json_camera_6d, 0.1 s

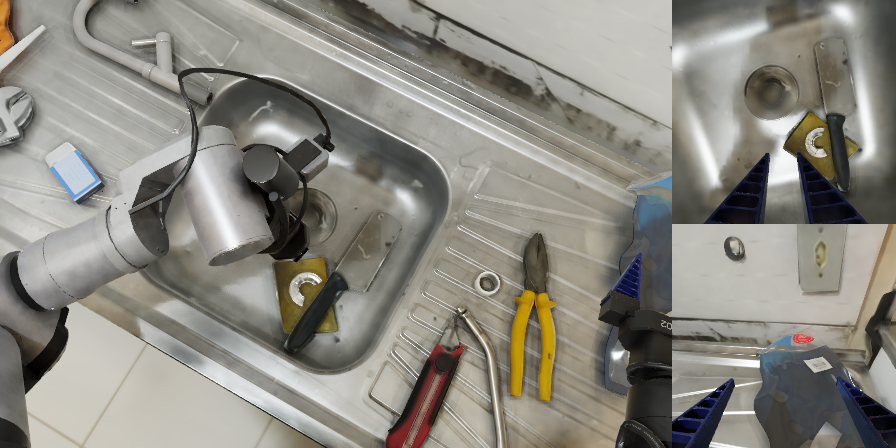R 399 61 821, 33 -78 53, 93 35 -6, 103. L -73 8 946, 17 10 98, 74 64 -19, 29. Camera 1029, 0 -29 -96
{"right": {"position": [0.399, 0.061, 0.821], "rotation": [0.133, -0.512, -0.849, 0.934, 0.351, -0.065], "gripper": 0.103}, "left": {"position": [-0.073, 0.008, 0.946], "rotation": [0.647, -0.761, -0.034, 0.743, 0.641, -0.194], "gripper": 0.029}}

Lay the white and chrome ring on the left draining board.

{"right": {"position": [0.399, 0.061, 0.821], "rotation": [0.133, -0.512, -0.849, 0.934, 0.351, -0.065], "gripper": 0.103}, "left": {"position": [-0.057, 0.050, 0.985], "rotation": [0.661, -0.739, 0.131, 0.748, 0.636, -0.191], "gripper": 0.028}}
